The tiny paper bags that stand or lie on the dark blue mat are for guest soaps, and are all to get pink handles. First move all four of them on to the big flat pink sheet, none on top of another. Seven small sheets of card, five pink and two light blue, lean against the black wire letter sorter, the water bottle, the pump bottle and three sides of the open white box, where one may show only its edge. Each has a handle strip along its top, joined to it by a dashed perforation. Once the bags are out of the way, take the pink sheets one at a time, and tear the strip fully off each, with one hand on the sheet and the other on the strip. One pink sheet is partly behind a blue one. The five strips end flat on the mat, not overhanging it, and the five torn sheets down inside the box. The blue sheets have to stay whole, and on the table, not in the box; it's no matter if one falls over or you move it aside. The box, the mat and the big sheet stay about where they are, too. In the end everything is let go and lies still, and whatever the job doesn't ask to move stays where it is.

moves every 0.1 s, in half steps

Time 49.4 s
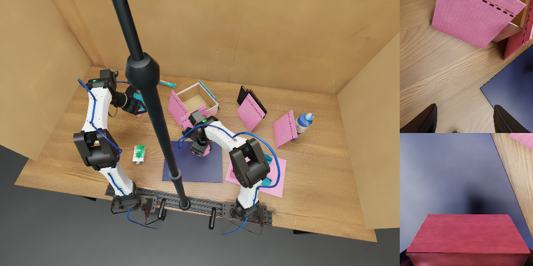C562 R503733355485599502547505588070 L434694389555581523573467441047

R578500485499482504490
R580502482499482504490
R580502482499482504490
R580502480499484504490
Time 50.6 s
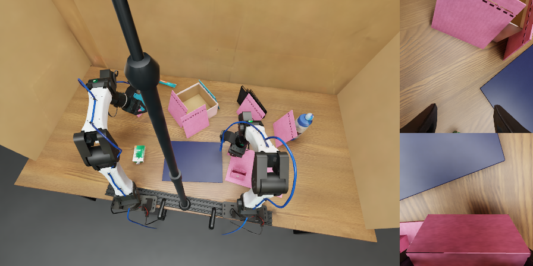C562 R546734352485599503538503592070 L434694389555581523573467441047

R555526481504480507490
R537524482504482507490
R520532488504484507490
R508540488502486508490
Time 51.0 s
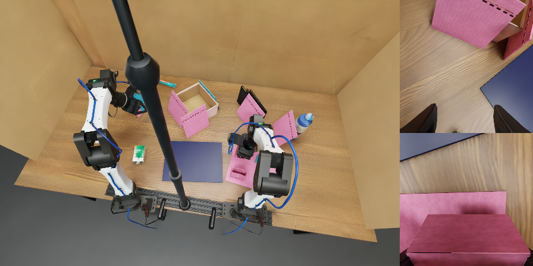C562 R554737352484599506533500594070 L434694389555581523573467441047

R501544485499490506490
R501542484495492507490
R499536484495494507490
R499532486497496507490
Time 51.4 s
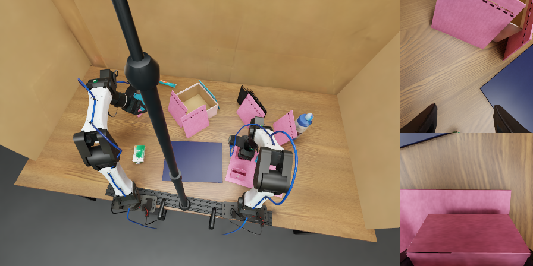C562 R555741352483598505530500595070 L434694389555581523573467441047

R495530485497496507490
R493532485495498507490
R493532485495498507490
R493528485495498507490
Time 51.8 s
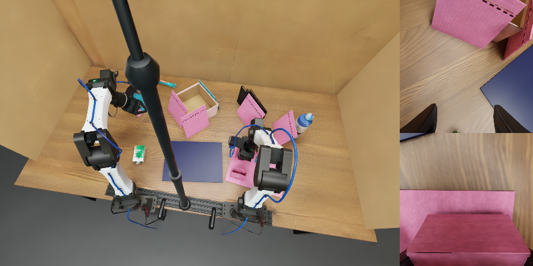C562 R555743352483598505530500595070 L434694389555581523573467441047

R493522483497498507490
R493518485497498507490
R493516485497498507490
R493514487497498507490
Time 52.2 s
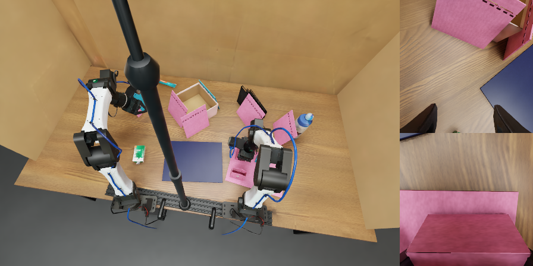C562 R555744351483598505530500595070 L434694389555581523573467441047

R493514487497498507490
R494512489497498505490
R496506493498500502524
R497502496498500502524
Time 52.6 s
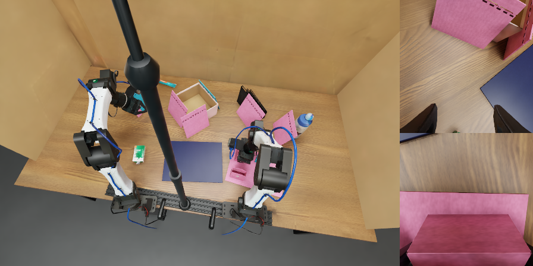C562 R554746350480598504529502596085 L434694389555581523573467441047

R499502496498500500514
hold
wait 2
R502474500 L515502495498506500500
R502446500 L529502490498510500500
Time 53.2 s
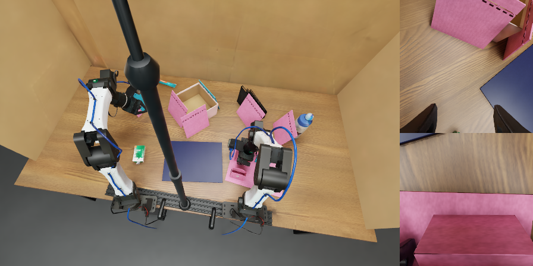C562 R554745348479598500529506596092 L435694389555581522573467440047

R502422508504500501500 L542504488498514500500
R503402526515500501500 L546506485500514500500
R494400530519498515490 L548508482498514500500
R481404526520494529490 L545508481498514500500
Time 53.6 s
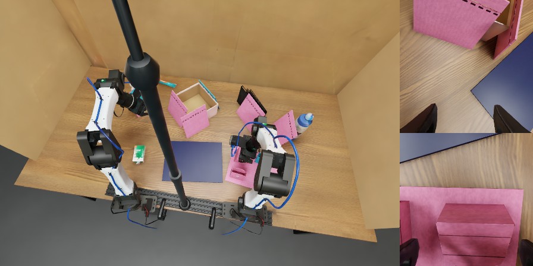C562 R554734348475597500529507595085 L443695387557581517568466435047

R466410525522490538486 L545504481500514502500
R454410525523488544491 L545504481502514502500
R446408527526488548486 L545504481502514502500
R444406525526488550490 L543504481502514502500
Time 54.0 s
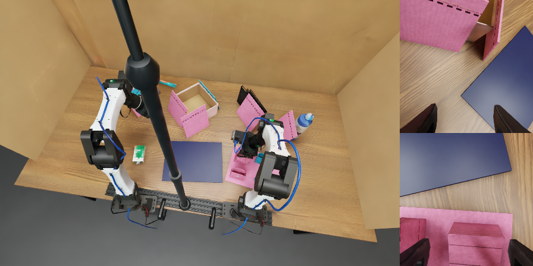C562 R548724349454589503524509597067 L451696385558581512562466430047

R441406524526488550485 L542504484502514502500
R440406524526488550490 L542506484502514502500
R440406524524490550487 L542508486502514502500
R440408524522490551491 L542512488500514500500
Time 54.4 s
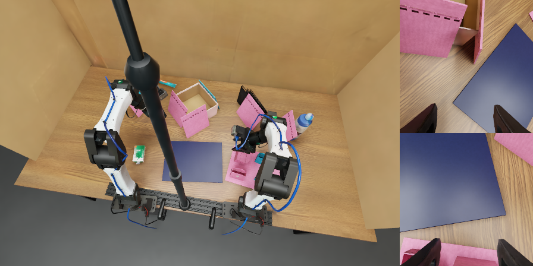C562 R539712350434574507518507598048 L458697384559581508557466425047

R443414523522490549500 L542518494500512502500
R449424520519492543500 L538526499500508502500
R456434517516492538500 L535532501498506500500
R473450516513496526500 L518532497492502502500
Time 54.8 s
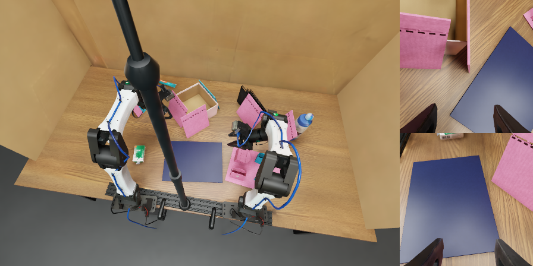C562 R533703352420559509514505599046 L465698384560580508552469420047

R474456515512496522500 L514532499492500502500
R476460511510496518500 L517538503492498502500
R475460509509494516500 L519540502491498504500
R477464509509494515500 L516540501489498504500
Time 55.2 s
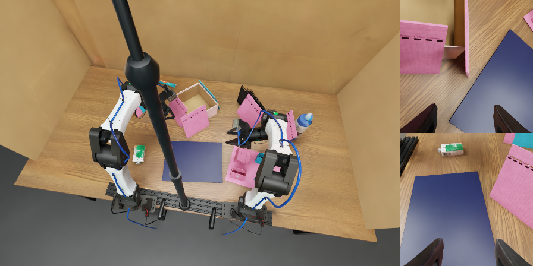C562 R531700353415552509513503599046 L468699385560580508551469420047

R477466509509494515500 L515538501491498504500
R479468508507496515500 L513538504493498504500
R479468508507496515500 L513538502493498504500
R481468508507496513500 L510538500491498504500
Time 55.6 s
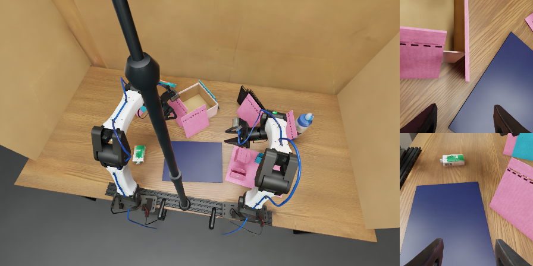C562 R529697353412546509512502599046 L470701386560580508551469420047

R483472507508496509500 L506534499491498504500
R487478507507496505500 L502532498491498504500
R489482506505498503500 L500528498493498504500
R491482506 L500528498493498504500
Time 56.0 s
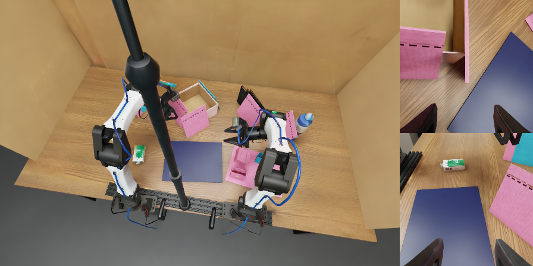C562 R528696353411544509511502599046 L470702386560580508552469420047

R491484506 L500528498493498504500
R491484506 L499528496493498504500
R495486503 L499524496493500504500
R496490503 L500514498
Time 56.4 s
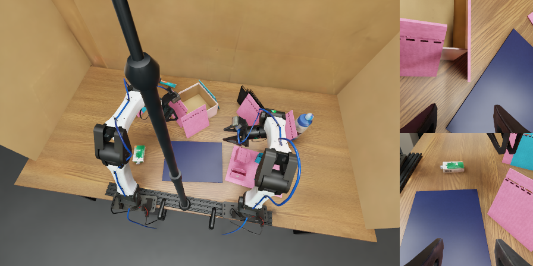C562 R527695354410543509510500599046 L470705386559581506553467422047

R498494500 L500504500
R500496498
hold
hold
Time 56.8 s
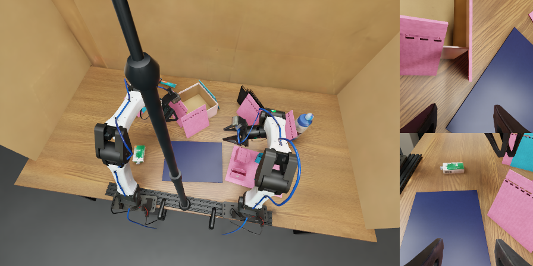C562 R527695354410543509510500600046 L470705386559581505553467422047

hold
L500496502
L502496502
L502496502
L500496502
L500496502
L501496504
L501496504
L501496504
L501496504
L501496504
hold
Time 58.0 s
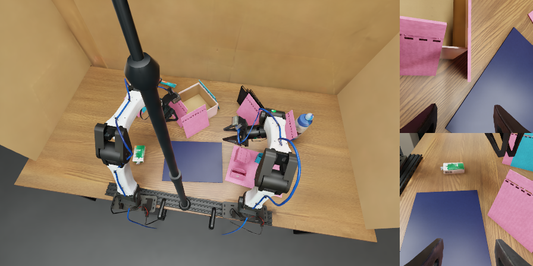C562 R527694354410543509510500599046 L470705386559581505553467422047

hold
hold
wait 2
L515512501
L531524502
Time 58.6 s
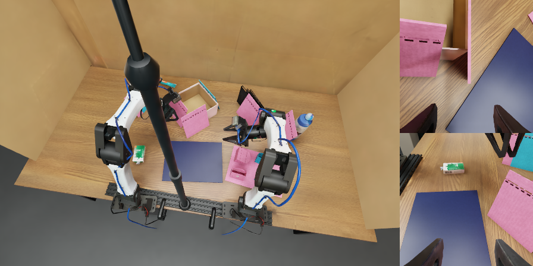C562 R527694354410543509510500599046 L472705386559581506552468421047

L529524500
L524532497496498501488
L518538498494496501488
L518542497492496502494
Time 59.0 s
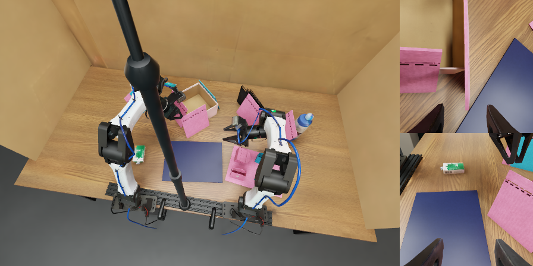C562 R527694354410543509510500599046 L477706389560580508551470420035

L515542491491496504500
L511538492491496504489
L509536492493496504489
L507536495493496504495
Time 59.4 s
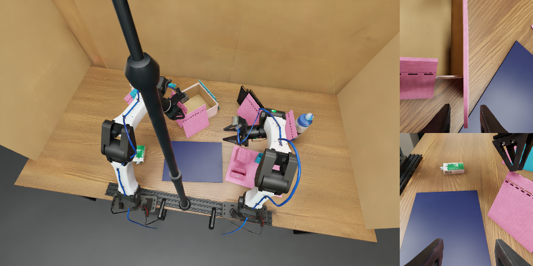C562 R527694354410543509510500599046 L480709389560580508552469420025

L509534492492498502500
L509536492492498502500
L505530493495498503500
L502526489495498503500
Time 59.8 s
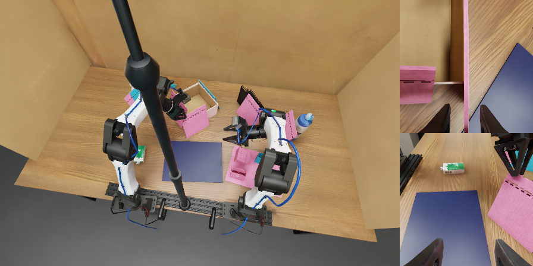C562 R527694354410543509510500599046 L482711390560580507552469420025

L498522488495498503500
L496522489494498501500
L496522489494498501500
L496522489494498501500
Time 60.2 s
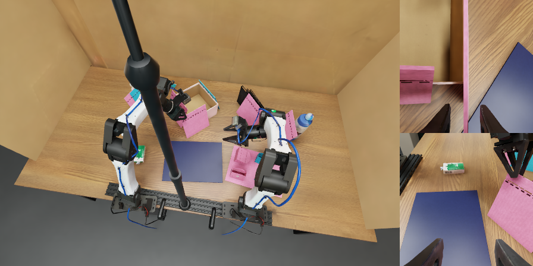C562 R527694354410543509510500599046 L482712389559580507552468421025

L496518491
L497510495
L498504498
hold
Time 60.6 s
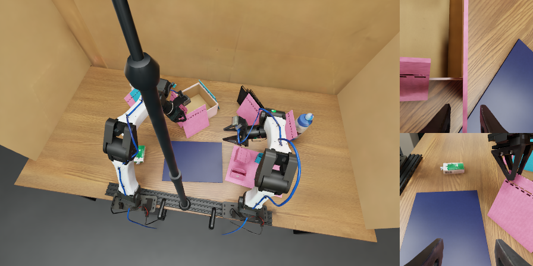C562 R527694354410543509510500599046 L481714388559581506553467422025

hold
hold
L500498500500500500475
L500498500500500500475
L500498500500500500494
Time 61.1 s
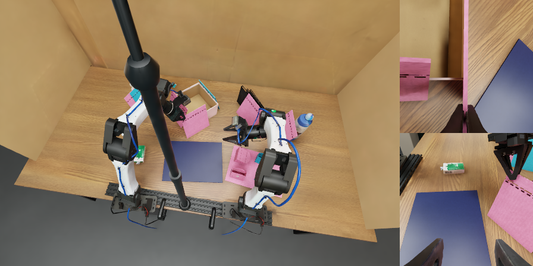C562 R527694354410543509510500599046 L481714388559581506553467422004

hold
L502484498504500499500
L505472497508502498500
L519452484513506495497
L533430473519512494497
L540414468524518489497
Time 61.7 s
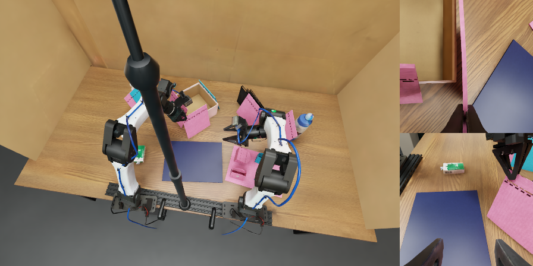C562 R527694354410543509510500599046 L484711386560580506550469419004

L539410468527522484497
L515430464526528478497
L500450457525538473497
R488506502 L482462449526544466497
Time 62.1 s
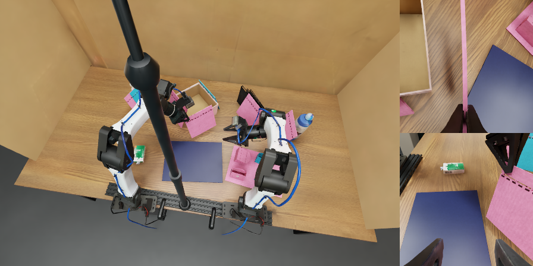C562 R527694354410543509510500599046 L486705380567574505537473411004

R478510504 L470464451530546464497
R470514502 L461460449535546460497
R464522495492500502500 L463458446539548458497
R466524492489500504500 L466460443539546458497
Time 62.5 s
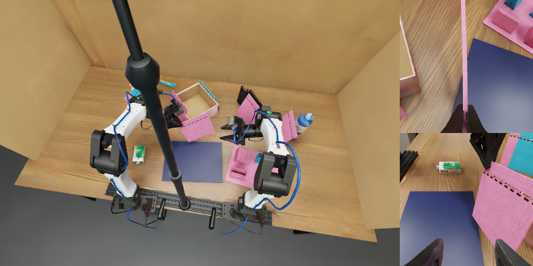C562 R523695356411544511509495599046 L479705373578563497516477404004

R470522492487500505500 L472462451537540460497
R474518493489502504500 L478462460536534464497
R480514492491502504500 L489460474531524471497
R482512491491502504500 L492462479529520474497
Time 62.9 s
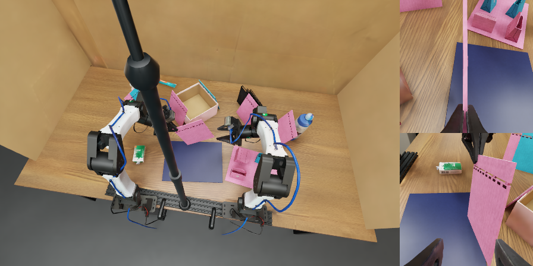C562 R520697356411544510510497599046 L474705368584553492499485401004

R482514493493500504500 L492464479524516477497
R482514491493500504500 L488468480522514477497
R484514491493498504500 L489470484522512479497
R486512491493500504500 L489472484520512480497
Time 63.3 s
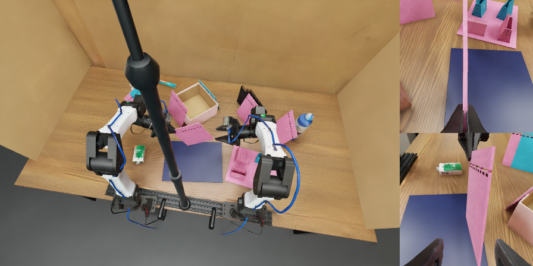C562 R519697356411544510510498599046 L472704365587548489492491401004

R486514493495498503500 L489474484519510482497
R484514493495498503500 L489476488519510482497
R486514493 L492480491515508485497
R488512492 L497482496513504485497
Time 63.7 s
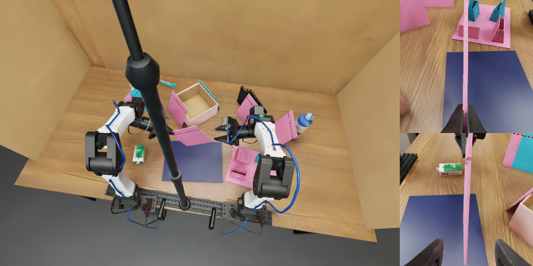C562 R518698356411544510510499599046 L471702362588545487487497401004

R490512492 L500484500510502488497
R492512491 L500486500506500491497
R492512491 L498484500504500491497
R492510491 L498484500504500491497
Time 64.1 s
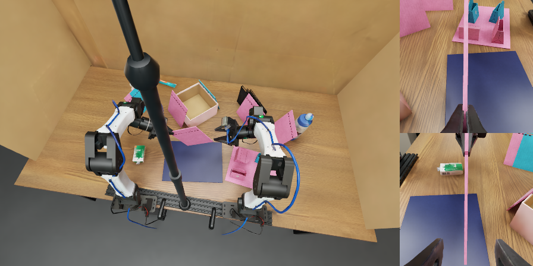C562 R517699355411544509510500599046 L471702362589543487486499401004

R493506495 L498486502505500493497
R495502497 L500490502
L500494500
L500496500
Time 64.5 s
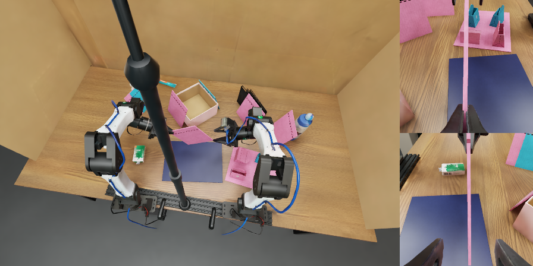C562 R517699355410543508510501600046 L471701362590541488486501401004

hold
hold
hold
R480512504
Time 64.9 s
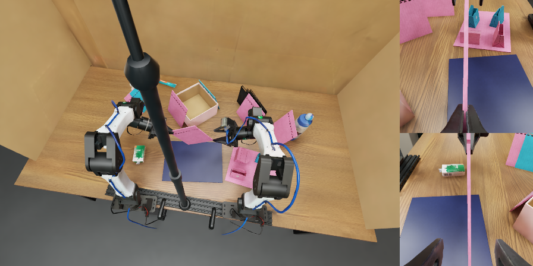C562 R516699355410543509509499600046 L471701362590541488486501401004

R458522506
R445528501496500499488
R445528499490504500488
R459524500485506497482
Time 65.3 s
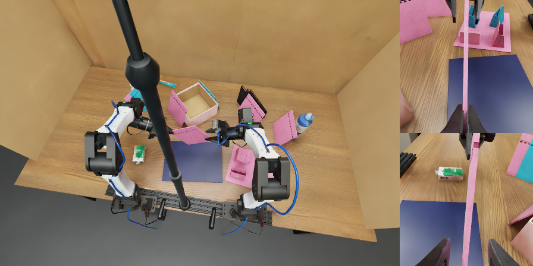C562 R507703356409541508506493600031 L471701362590541488486501401004

R473524499483508495487
R489518504487508494494
R496514503491508496500
R499510504495506495478
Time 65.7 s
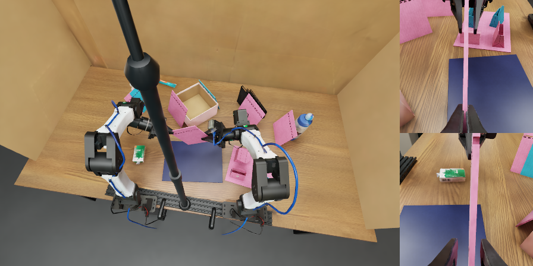C562 R504705356409541508508498600013 L471701362590541488486501401004

R501510504495504495478
R501506504497504495495
R503506505499504494500
R503506505501504494500 L498494500
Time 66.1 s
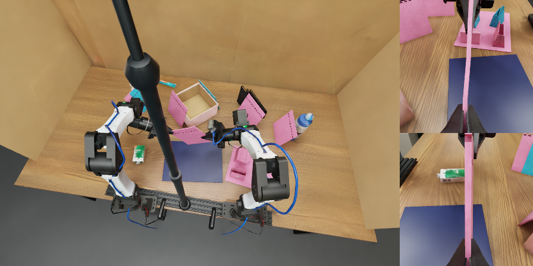C562 R503705356409541508508500600003 L470701362590541488486501401004

R505506505500502492500 L494490501501500504497
R509504504501502485497 L486484503502500508497
R515502503500504480497 L481476508506500511497
R525498511503504465497 L474472515511500516497
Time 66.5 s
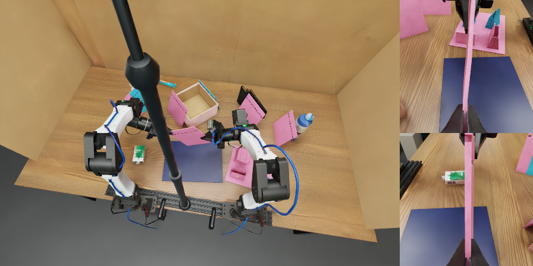C562 R503703354409542505507504600003 L470699361590542486486495401004

R536504515505506452497 L467472517514500522497
R543506520509506441497 L458474516515500524497
R543496520511504443497 L460474516514500520497
R533486520513500453497 L468488512511502516497
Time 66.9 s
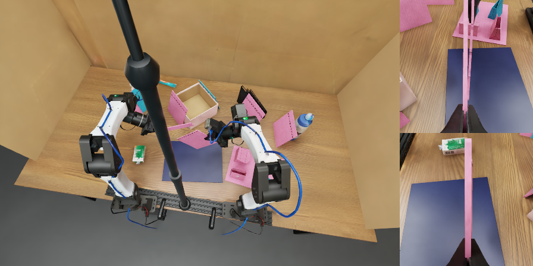C562 R508704354424565504511506599003 L464694362586550488488497401004

R526486519513500463497 L473498509511502512497
R523486516510500469497 L475500509508504511497
R521486512507500472497 L477500509508504509497
R517484513508498476497 L480500512508504509497
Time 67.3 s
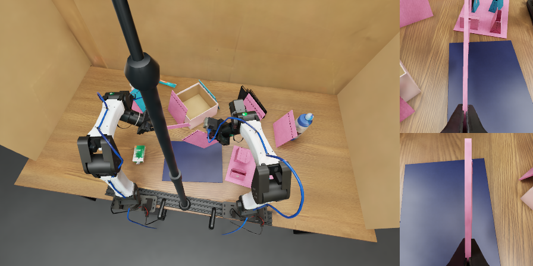C562 R511703354435576505511503599003 L461692362584554489488498401004

R513488514507498484497 L485506509505502507497
R509492513506498491497 L492506510505502505497
R506494511505498495497 L493508507
R504494509503498495497 L495506507
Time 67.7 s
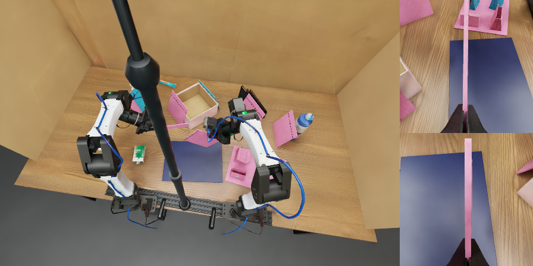C562 R512703355439579506512501599003 L460692363583555489488499401004

R502492508 L495506507
R500492508 L495506507
R500496508 L497506507
R501502504 L497504507
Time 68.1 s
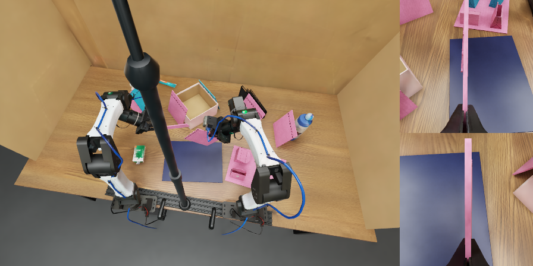C562 R512701356440580507511499599003 L460693363582556490487500401004

R500504502 L499504506
L499504504
L500504502
L500504502
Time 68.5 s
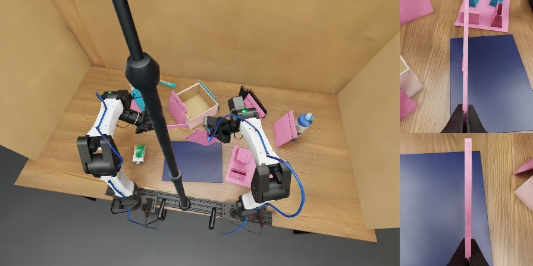C562 R512702356440580507511499599003 L459693363582556489487500401004

hold
hold
hold
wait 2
R507492527509508496498 L511512496498504502497
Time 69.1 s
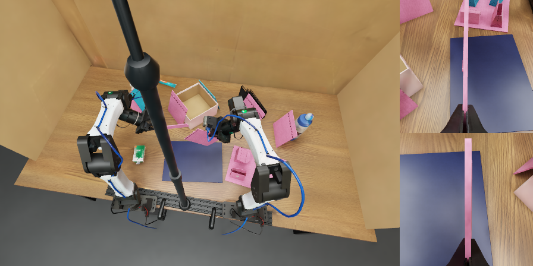C562 R512702356440580507511499599003 L459693363582556489487500401004

R513486557521514492497 L523526493497508507497
R517474574531512490498 L532538488494508509497
R519470578537510491498 L540546478488508513497
R517466574541500490498 L541554470482504514497
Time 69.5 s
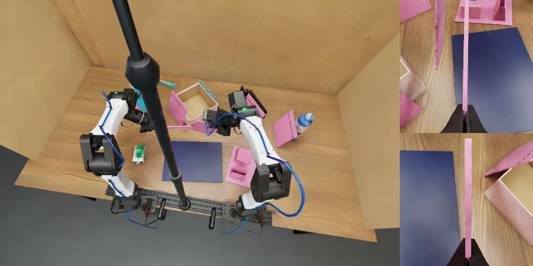C562 R513697367444579523513481597003 L464697365579560489483504402004

R516462568543494490498 L539556468479502516497
R511460565545486489498 L538554466477500517497
R508462564547482489498 L539552468479498516497
R505466566547480489498 L536554466479498516497
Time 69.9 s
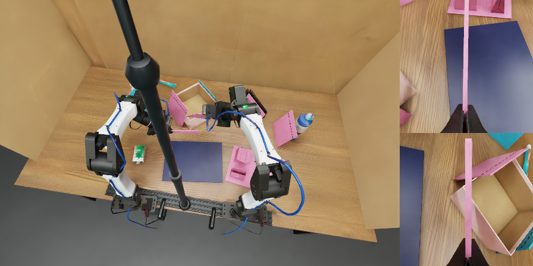C562 R512691377444574537504458591003 L470703364575565485481500402004

R503470569546482487498 L536556466477498519497
R502480573548482486497 L536556466477498519497
R499490578548482486498 L534560467479496518497
R497504576546482485497 L532562467479496518497
